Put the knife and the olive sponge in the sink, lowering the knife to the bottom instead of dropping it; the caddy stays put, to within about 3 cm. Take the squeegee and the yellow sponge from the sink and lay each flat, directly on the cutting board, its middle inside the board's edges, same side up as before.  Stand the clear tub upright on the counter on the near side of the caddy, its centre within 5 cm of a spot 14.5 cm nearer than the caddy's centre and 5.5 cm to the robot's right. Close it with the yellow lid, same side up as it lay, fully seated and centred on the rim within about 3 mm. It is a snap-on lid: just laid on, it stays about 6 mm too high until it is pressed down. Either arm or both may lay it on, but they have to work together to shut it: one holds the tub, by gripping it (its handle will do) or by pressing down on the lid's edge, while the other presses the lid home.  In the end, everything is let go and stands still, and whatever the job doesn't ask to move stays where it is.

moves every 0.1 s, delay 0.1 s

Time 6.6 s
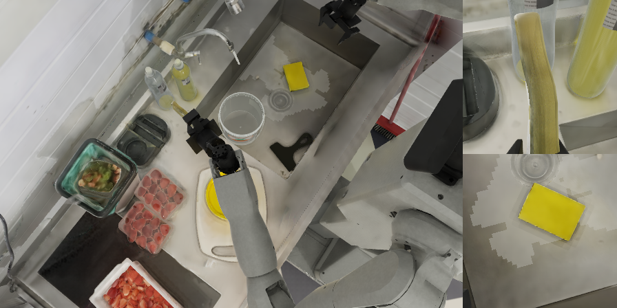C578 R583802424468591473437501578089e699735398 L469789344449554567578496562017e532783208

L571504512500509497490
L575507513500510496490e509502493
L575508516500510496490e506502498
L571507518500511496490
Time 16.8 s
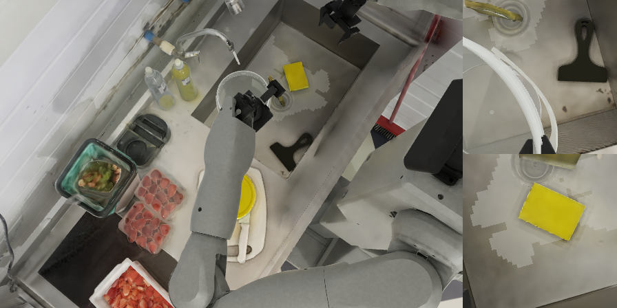C578 R583802424468591473437501578089e699735398 L519774346532591527564500423005e481729223

L443493457500491500496
L440502453499490500496
L440501455500490500496
L441499456500490500496
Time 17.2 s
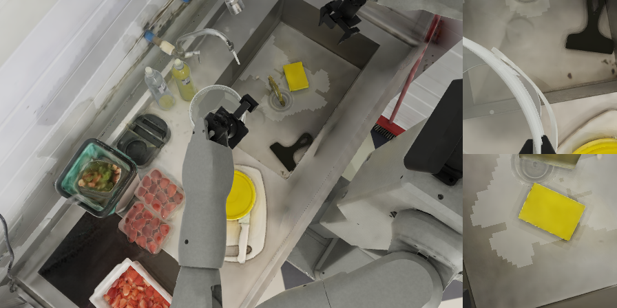C578 R583802424468591473437501578089e699735398 L501773332530591530571500429005e481724208

L447504460500491500496
L453508465500492500496
L472516478500495499496
L487523488
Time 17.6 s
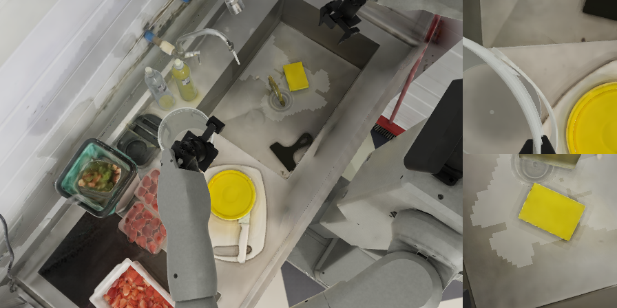C578 R583802424468591473437501578089e699735398 L478777317525591532579500439005e485720194

L498521497
L503516500e504511500
L502509502e503509501
L503507502
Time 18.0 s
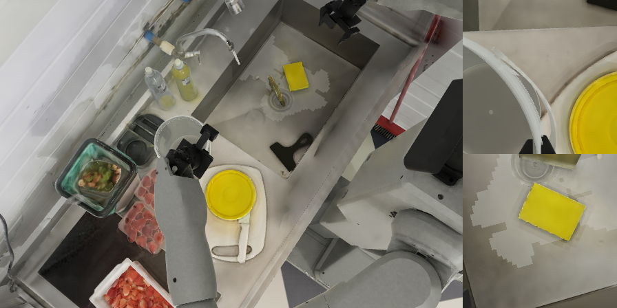C578 R583802424468591473437501578089e699735398 L478783316526591533579499439005e486722192

L503505500
L502502500
L502502500
L502502500
L502502500
L502502499
L502502499
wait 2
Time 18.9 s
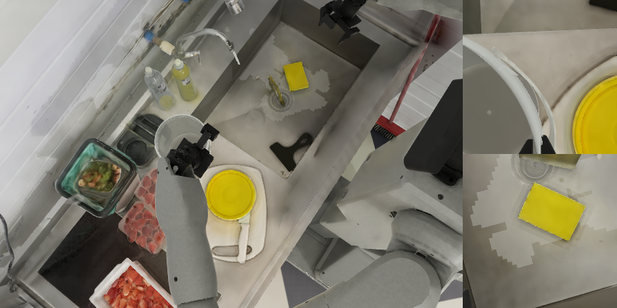C578 R583802424468591473437501578089e699735398 L478784317526591534579500439005e486724193

hold
R491500488500498500500 L501501499500500500531
R483499476500496500500 L500501499500500500531
R471496462500493501487 L499500500500500500524
R475494472501495502487 L497496502501500501505
R471492470501494502493 L498495502
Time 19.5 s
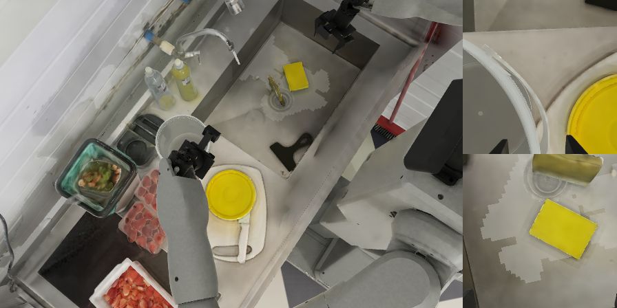C578 R577803414470591470433502574079e696738398 L480786316527591532579498438034e486724192

R479495479501496501500 L498496501
R471493471501495502491 L495488498
R477495474500496502491 L495489497
R470494466500494502495 L494484496
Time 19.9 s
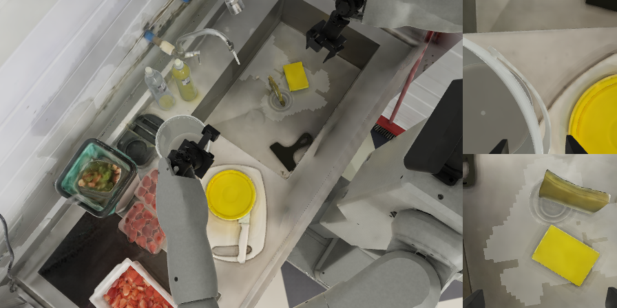C578 R568802401472591469427501569066e689745398 L478783316526591533579499438034e486723192

R479497475500495501500 L496490495
R469493469501494502491 L496484487500498500500
R477495476501496501491 L498488489
R467492465501494502494 L496483483
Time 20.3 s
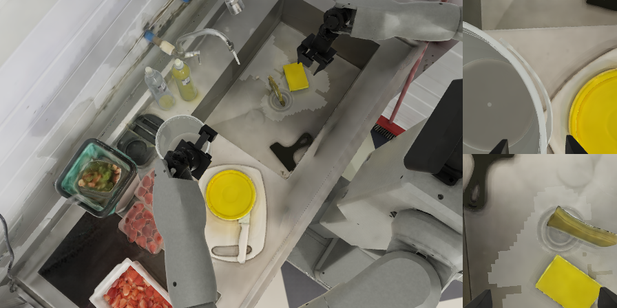C578 R561803392474591467423502564060e682751397 L478779314526591533579500439034e487721190

R462494452500492501491 L502494472500495500494
R452491444500490502491 L507505462500491500494
R448489437499489503485 L513520451499488500489
R449489441500490503491 L518531445498488499493
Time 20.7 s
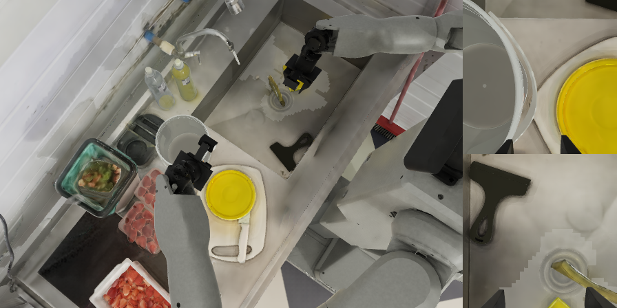C578 R548803372479591464417503555045e667761396 L478776305522590537584502445026e491717179

R450489444500491503486 L521532445498488498489
R450490443500491503491 L520530445498488499493
R451492443500491502485 L518529448498489499491
R451492442500490502491 L519528450499489499500
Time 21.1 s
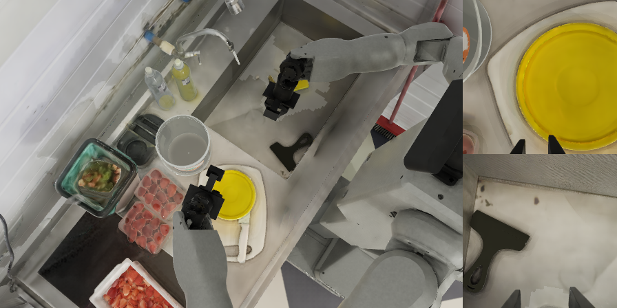C578 R529801346484591461409502542024e642770390 L486788283516590540592501462011e503711161

R452491442500490502486 L516524458499491499500
R452491444500491502491e434501484 L515519463499493499500
R459492451500492501492e442497486 L510514473499494499500
R464491460501493501500 L508510480499495499500
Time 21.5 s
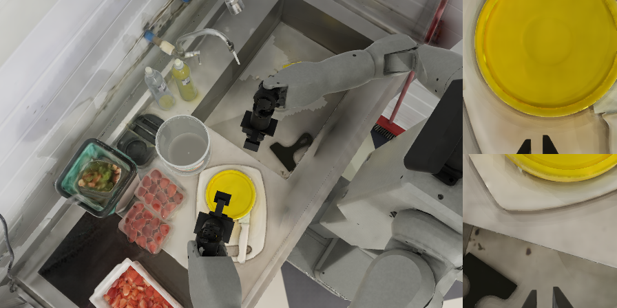C578 R514801323490591459404502529007e621773383 L491796270512591541596500472007e511705151

R473492474500496502500 L505507486500497500500
R481496483500497501500 L504505490
R488498488501498500496e483494498 L505505491500498499493
R489499490501498501500e485493500 L504504493499498499493
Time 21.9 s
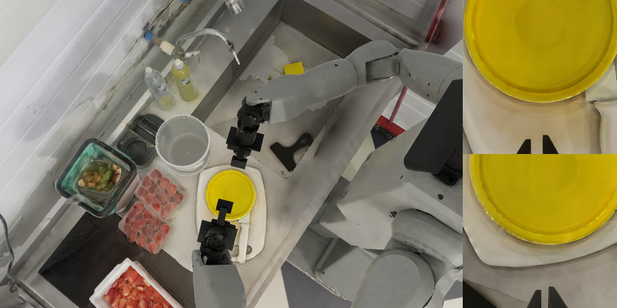C578 R507798315490590458403501525002e609772379 L492798266511591541597500475003e513703149

R492497495 L503502495
R495497498 L502501497
R497498501 L502501498
R497499502 L501501498
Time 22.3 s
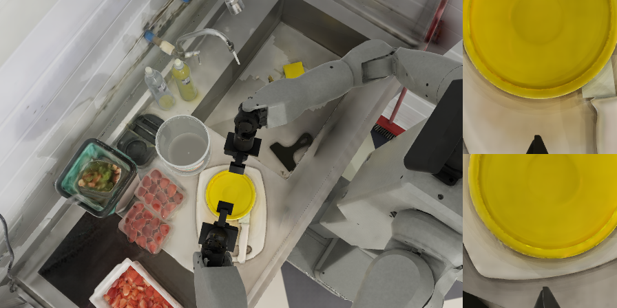C578 R506799312491591458403501523000e606771379 L492798265511591541597500476000e514702148

R498499502 L501501498
R498499502 L501501499
R498499501
hold
hold
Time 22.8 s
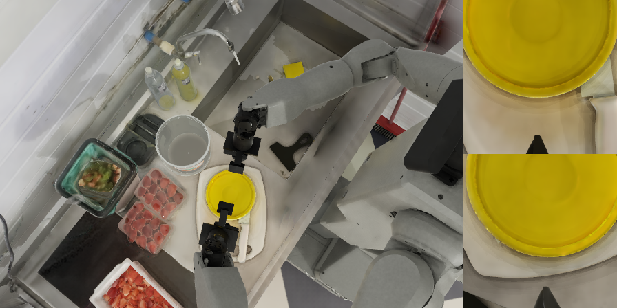C578 R505799313491591459403501523000e606771379 L492798265511591541597499476000e514702148

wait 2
R499511501 L500512501
R498523502 L500524501
R498536502 L502537502
R500543500 L501543505
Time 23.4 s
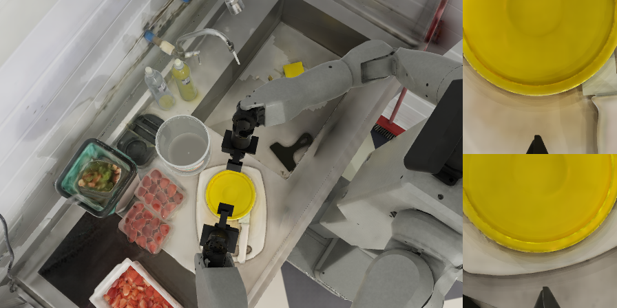C578 R503803315489591459403499524000e607772379 L493804264510591540597499477000e513704149

R502537497 L501536506
R503529496 L502528505
R501518498 L500518504
R501513498 L499513503
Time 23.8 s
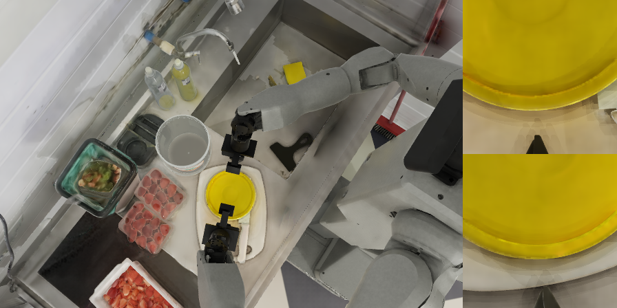C578 R503816315491591459403501524000e609775375 L493817265511591540597498477000e510710153

R501509498 L500509503
R501507498 L500506503
R501506495 L500505506
R500505491 L501504509
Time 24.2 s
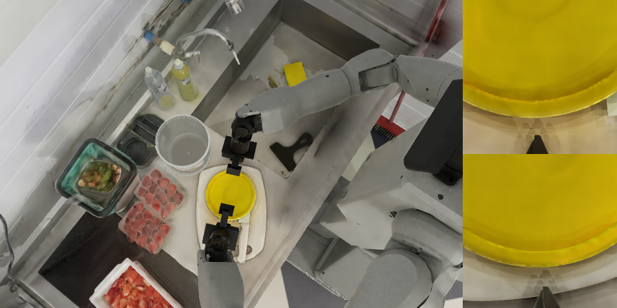C578 R503819314490591459403500523000e609776374 L493820266511591540597498477000e509713154

R498503489 L501502511
R498501488 L502501512
R499501490 L501500511
R500502490 L501500511
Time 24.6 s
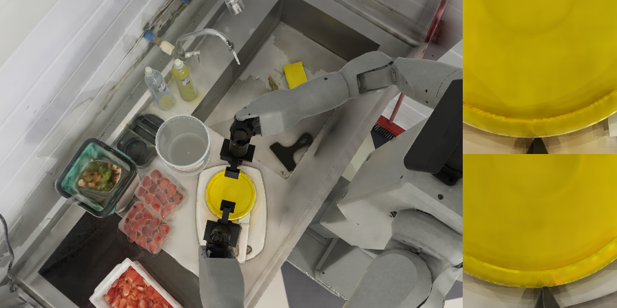C578 R502819312489590459403499523000e608777373 L494821268511591540597498476000e509714155

R501502492 L501500509
R501502493 L501499509
R502502493 L500499509
R502502493 L500499509
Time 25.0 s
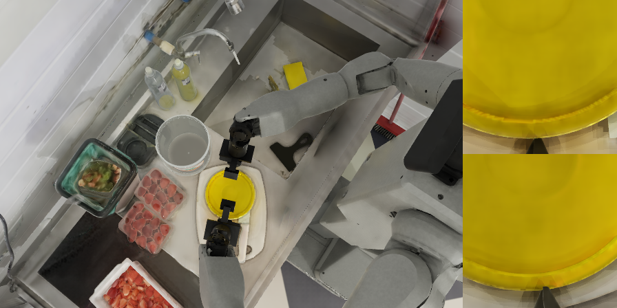C578 R501819312489591460403499524000e608777372 L494821268511592539597498477000e508715156

R502502493 L500499509
R502502493 L500499509
R502502493 L500500509
R502502493 L500499509
R502488493 L500485509
R502473493 L500471509503501501500
R501457495 L498455507502501502500
R499445496 L497443510504501502500
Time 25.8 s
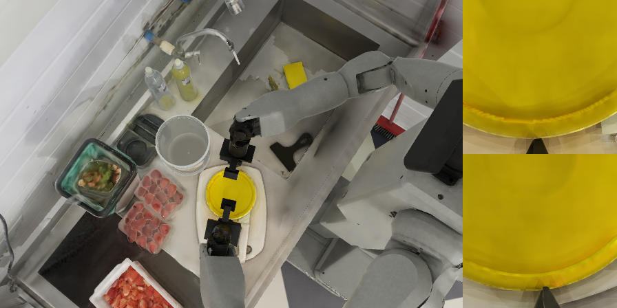C578 R502813312490591460403501525000e606775374 L495815268511592538597498477000e509712154

R498442496499499502500 L495439510504501502500
R500444496 L497442509503501501500
R500445497 L498443507
R497446503501500502500 L496446502501500502500
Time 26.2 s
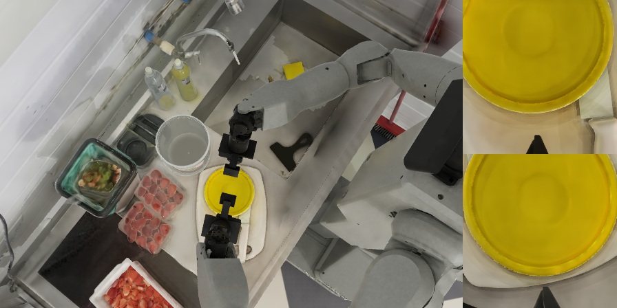C578 R502793309490591459403500524000e601769378 L494795271510591541597500476000e511704151

R493447507 L492447503
R490446510e480466523 L489448507
R480458520501501502500e480464523 L479459519501500503500
R469466533502501503500 L470469529501500503500
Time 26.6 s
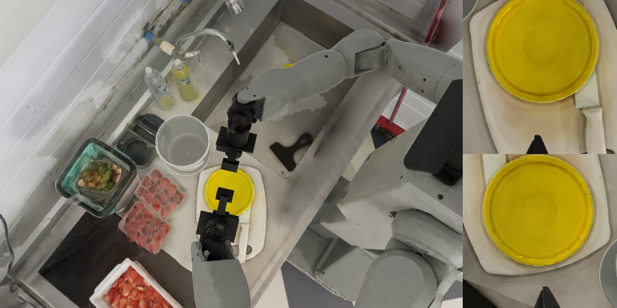C578 R499774310489590458403499523000e594761383 L491775272508591541597501477000e512700149

R463484541502501502500 L467486538
R463498541 L463496542
R464504538500501500500e488478509 L463501543501501502500
R465503535e486476509 L464501543e473534539
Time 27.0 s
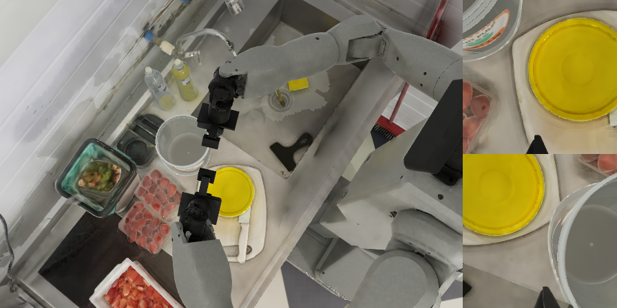C578 R486769325487590459403496524000e588751388 L478771285507591541597503477000e504707159

R464499539501501502500 L464500542e476532539
R463498540 L465505540e478529540
R471503530 L473514533
R477506520e487485500 L481509529
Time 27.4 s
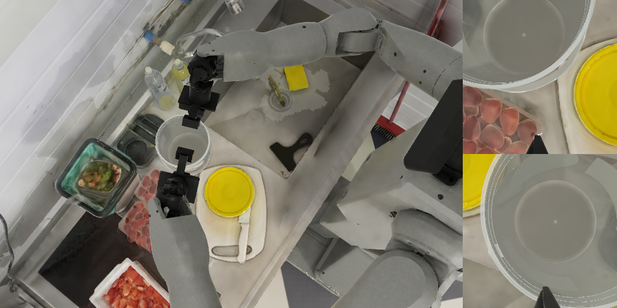C578 R473770339485590460403495524000e583745389 L464772298506591541597505477000e495717172

R485506513e491486503 L486504520
R490505511 L488503515
R492500510 L491503509
R494500507 L495503507
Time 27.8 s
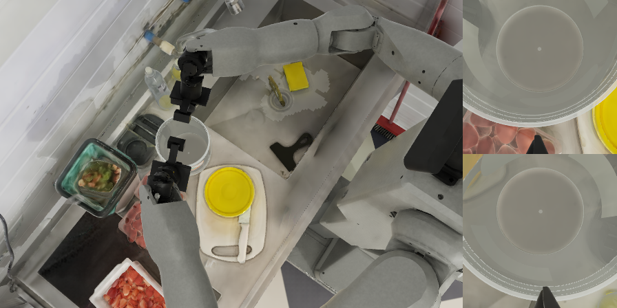C578 R468774343486590460403496524000e579741389 L459775305506591541597504477000e491721180

R497500503 L498500506
R498499501e499495503 L500499504
Re500495503 L499499502
R499496504 L499499502
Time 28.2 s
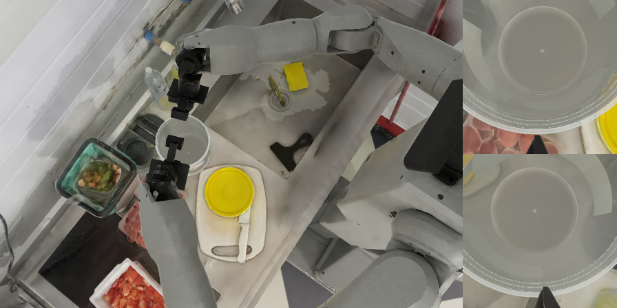C578 R466774344486590459403496524000e579741388 L459776306506591541597504477000e491721181

R500499503 L499499502
R501500502 L499499501
hold
hold
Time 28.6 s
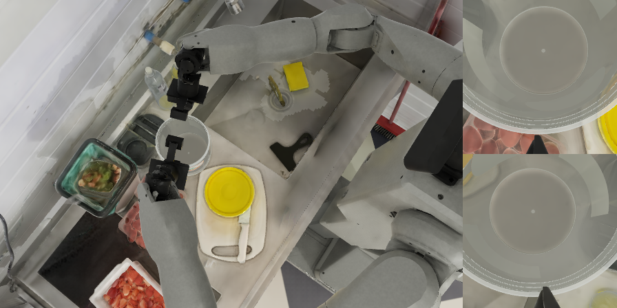C578 R466773344485590459403495524000e578740389 L458775306506591541597504476000e491721181

hold
hold
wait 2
R511499492 L509499489
R522498483 L519498478
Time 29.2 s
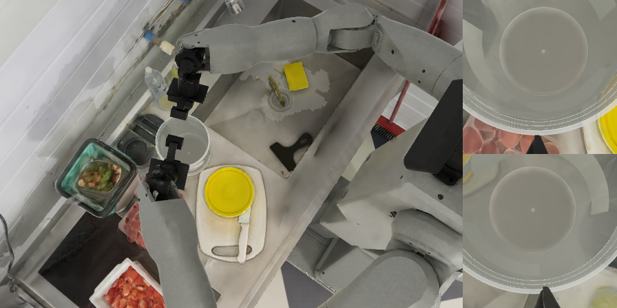C578 R466773344485590459403495524000e580740389 L459775306506591542597504476000e492721180

R540498470500499499500 L534497459
R550499462 L540499444499499499500
R557500458500499498500 L547499436e538462439
R558502457 L551498432499499498500e544453438
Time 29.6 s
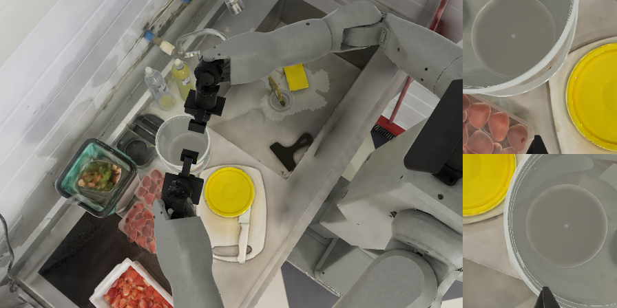C578 R481771333486590459403496524000e587744393 L470774294507590542597504475000e498715168

R553516461499500498500 L554507431e547449441
R549530464e527522501 L557517428499499497500e550445444
R533549477499500497500e524525495 L548538439499499497500e539462459
R520558488499499497500 L537554452499498498500e526479475
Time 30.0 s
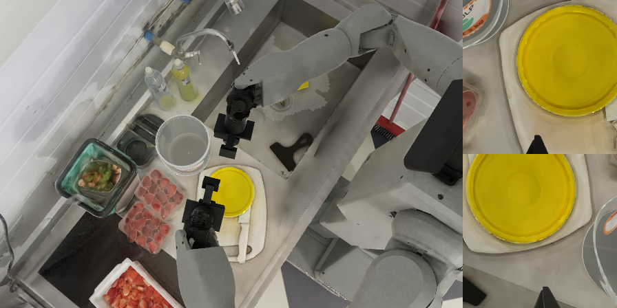C578 R502781316489591459403498523000e598752394 L485778276507590544597505475000e509704153

R507549496 L526561467497498496500e511497491
R502538499500501499500 L514550488498500496500
R501524499 L502529501
R499516500 L497516504
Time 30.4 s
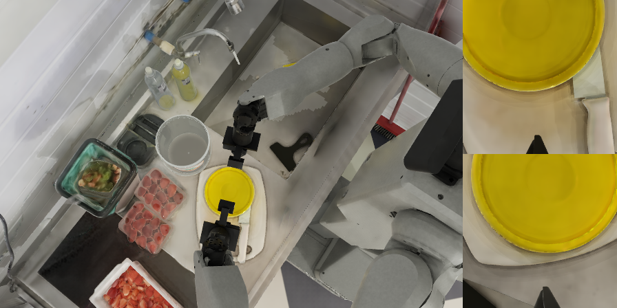C578 R504797316490591459403501524000e603758392 L493796266512591540597498476000e514702148

R500511498 L500511501
R499508498 L500509498
R500504497 L501505499
R500502498 L500502500
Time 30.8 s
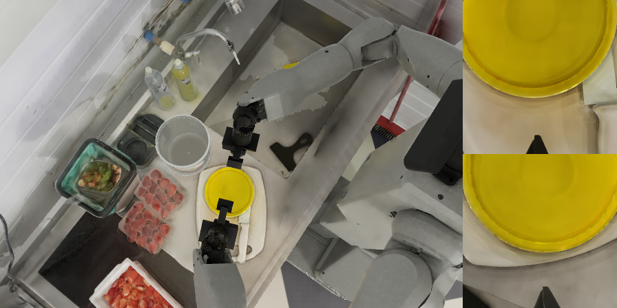C578 R504800316490591459403500524000e604760391 L492800267511591541597499476000e512704150

hold
hold
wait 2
R502511498500504499500 L496512502500503500500
R505522498500508499500 L492523504500507500500
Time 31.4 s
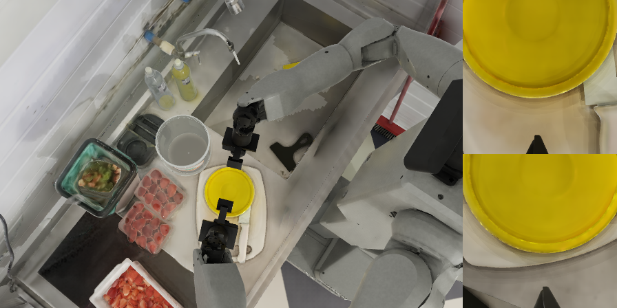C578 R503801316489591459403499526000e605761390 L491801267511591541597500474000e511706151

R508535496500509499500 L491534506500509500500
R510542495499508499500 L494539508500509499500
R507536496499506498500 L497534507500506499500
R505528497500503498500 L500527506
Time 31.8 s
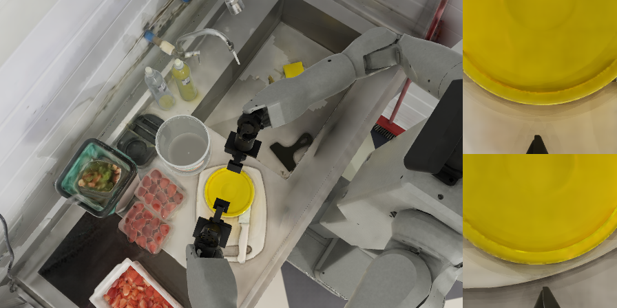C578 R505812315484590460406499535000e609767386 L488813269514591539594500465000e509712155

R501516498 L501517503
R497509499e502508491 L501512502
R498506500e503507492 L499509500
R501507497 L500507501
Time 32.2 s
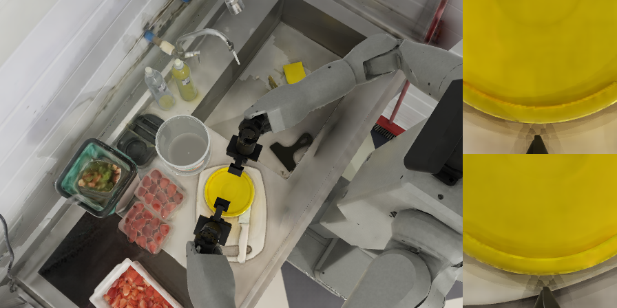C578 R505818315484591461407499537000e611770383 L488820270516591539593499463000e507717158

R502505498 L501503501
R502503499
hold
hold
